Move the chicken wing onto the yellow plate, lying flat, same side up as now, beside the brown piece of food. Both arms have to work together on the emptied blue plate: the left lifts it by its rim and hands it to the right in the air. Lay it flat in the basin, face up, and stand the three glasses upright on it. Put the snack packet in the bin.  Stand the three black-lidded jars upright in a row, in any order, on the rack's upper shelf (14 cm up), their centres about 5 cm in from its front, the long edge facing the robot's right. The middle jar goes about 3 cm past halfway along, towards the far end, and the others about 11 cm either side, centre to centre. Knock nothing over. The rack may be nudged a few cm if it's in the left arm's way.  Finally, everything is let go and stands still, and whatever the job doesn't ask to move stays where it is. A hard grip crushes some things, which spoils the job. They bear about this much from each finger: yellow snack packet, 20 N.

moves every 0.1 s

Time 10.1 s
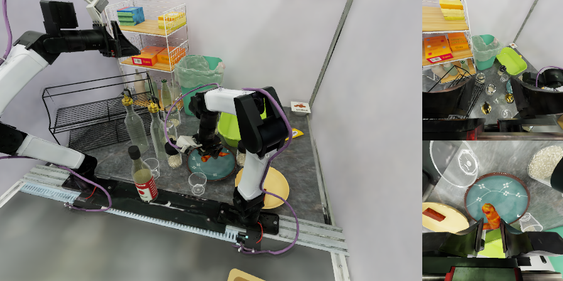C543 R503651388487599490437500578041 L437566433570517569571483432084

R543502467495518499500 L537543516498512514500
R553502467495519499500 L545550519498515516500
R557503466496519499500 L550549519499517516500
R559506467497520499500 L553545518501519515500
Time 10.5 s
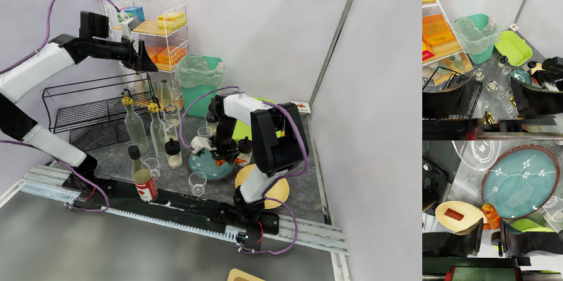C543 R517650381485599493453500588041 L448582438574533559565488425084

R559510469498519499500 L554538516503520514500
R556516479499517499500 L555536514504520513500
R553521488500515499500 L555534513504520512500
R547526499500514499500 L553538510504519511500
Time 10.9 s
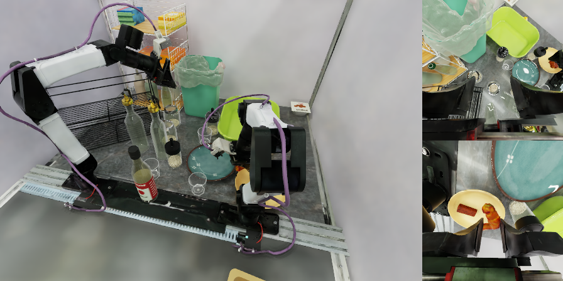C543 R537652374484599499482498598041 L465602444575551542551495414084

R542529506500513500500 L552543508503519511500
R531530509500511500500 L550548505503519511500
R522529509500511500500 L550550504502519511500
R512532506500506500500 L546547502502517509500
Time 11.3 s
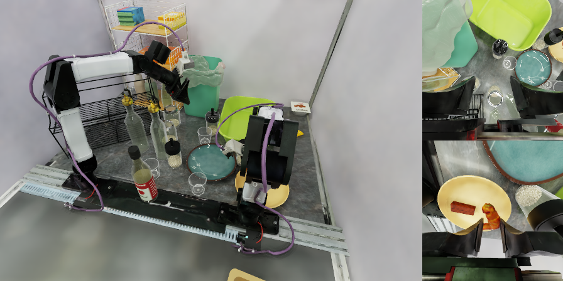C543 R546657375484599500496499600041 L477620446572563529539499408084

R507533504501503500500 L543544501501516508500
R504534500 L537537499500514507500
R502535498499501500500 L534530499500512507500
R500526498499500500500 L528522499499509504500
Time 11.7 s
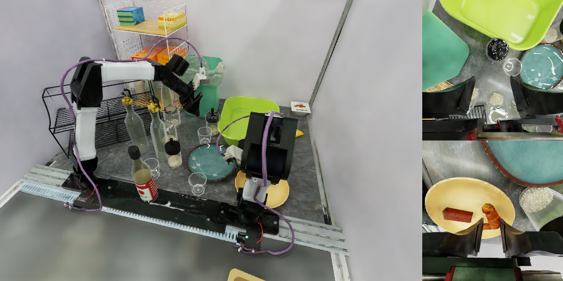C543 R547665376484599501498499600041 L488636447568571519527500404084

R499519498498499501500 L522517499499505502500
R500512498 L513509498499503501500
R499510497 L508501498
R499509496 L508494499
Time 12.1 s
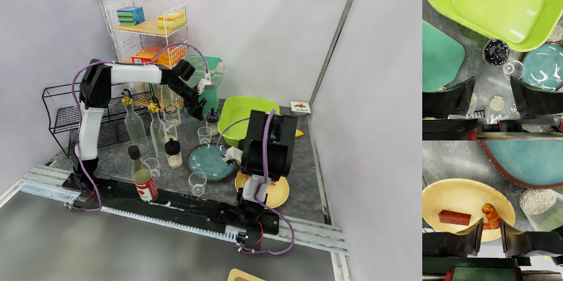C543 R548668376484599501498498600041 L491642447566574516524499403084

R499509495 L507493498
R499509495 L506494498
R499509495 L505496497
R499508495 L505497497
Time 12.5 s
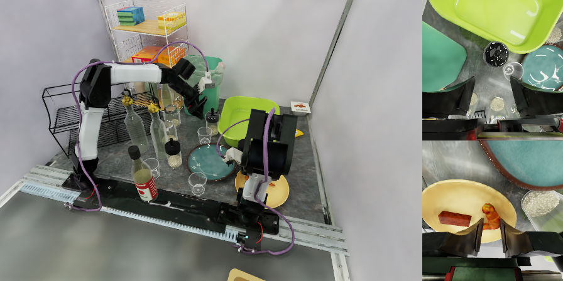C543 R547669376483599500498500600041 L493640447567573516524500403084

R499505497 L504499497
R500502499 L502501497
L500502498
L499502499
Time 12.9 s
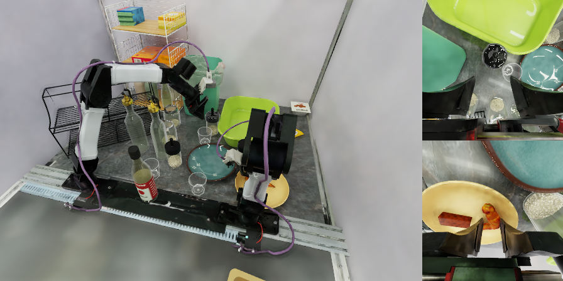C543 R547670375483599499497500600041 L493640447567573516523500403084

hold
hold
hold
R499500499500501500516 L512502503501504497500
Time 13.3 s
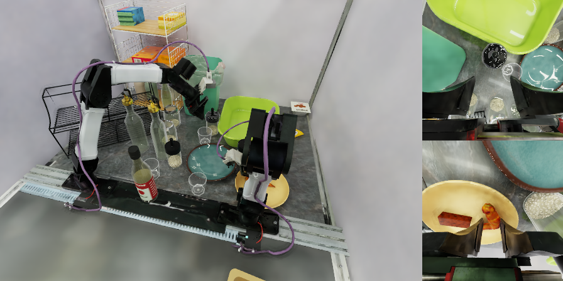C543 R547670375483599499497500600042 L493640447567573516522500403084

R499500499500501500516 L524505506502507495500
R499500499500501500513 L533512507502506495500
L536517507502505496500
L533516505502502497500
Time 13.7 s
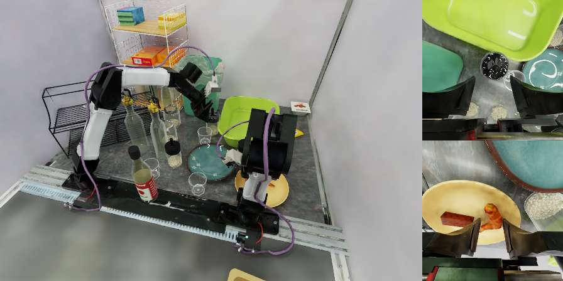C543 R547670375483599499497501600055 L501647448568572511517499402084

L530513505502501497500
R500485496499499501500 L523507505502500496500
R501471491496499502500 L518504507502499496500
R503457492497499501500 L512499506502498497500
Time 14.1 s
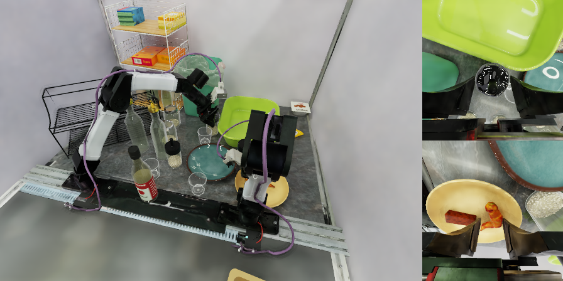C543 R548667374483599498498502600055 L506652448568573509515499401084

R506447497 L510495506502498497500
R506453500500501500500 L508492505502498497500
R505461499500504500500 L507492504502498497500
R504472499500512501500 L505494504502498497500
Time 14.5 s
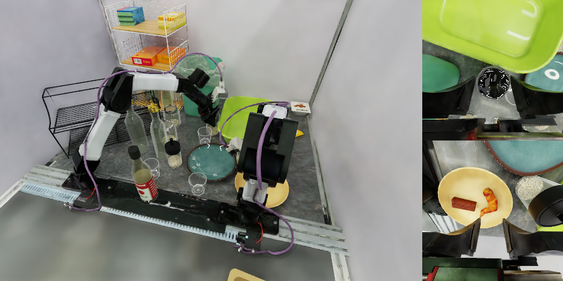C543 R550655375484599501500499600055 L507652448569572510515499401084

R504476501502519502500 L505495503502498498500
R507478510503527502500 L504496503501498498460
R510477518505531503500 L502497502501498499460
R516477530507534503500 L501498503501498499467
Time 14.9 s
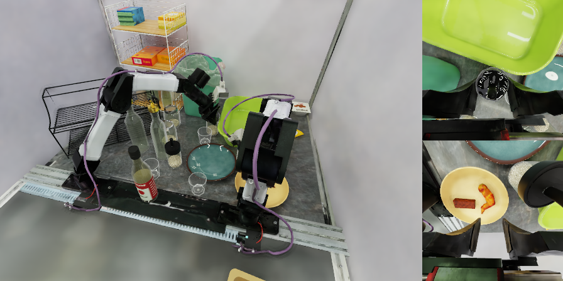C543 R552650378484598507523497597055 L508651449570571511516500401060

R522478539508537503500 L500498503501498499481
R526479544509538503500 L500498503501499499481
R528478546509538502500 L500498502501500499481
R529478546509538502523
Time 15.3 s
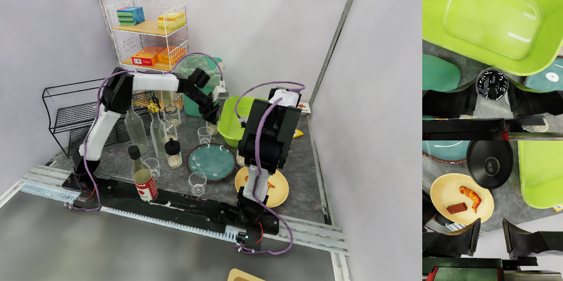C543 R559646388486598517555493583058 L508651449569571512517500401060

R530478545509538502523
R531479544509539502516 L496490498499500501490
R533479543509539501500 L491482496498500503490
R534480543509539500500 L486477498498501502490
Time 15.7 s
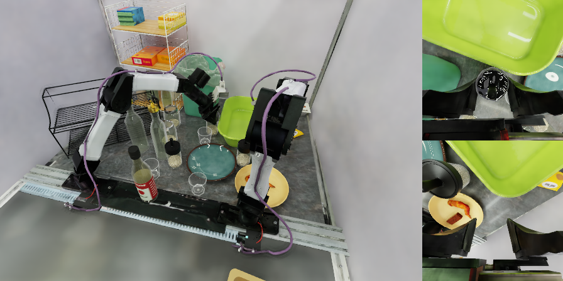C543 R566643398490596525578492562078 L508651449569571512517500401060

R537480543508540499500 L483470501499501500490
R538481542508540498500 L473474501499502501490
R540482541509541497500 L464475498498503501490
R539484541510540497500 L455465500498503501490
